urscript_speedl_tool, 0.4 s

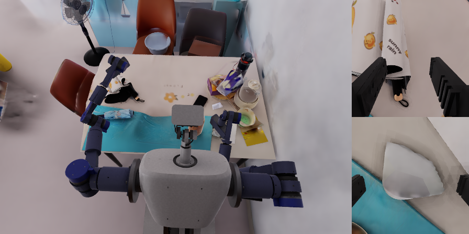R 296 1244 553, 6 100 7, 55 2 -83, 79. L -380 1044 926, -8 88 47, 77 -24 59, 36. Camera 1286, 0 88 48, 100 0 0

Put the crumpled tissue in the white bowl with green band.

speedl(in_tool([-0.001, 0.000, 0.012, 0.00, 0.00, 0.00]), a=5) # right
rq_move(15) # right
speedl(in_tool([0.000, 0.000, 0.000, 0.00, 0.00, 0.00]), a=5) # left
rq_move(144) # left
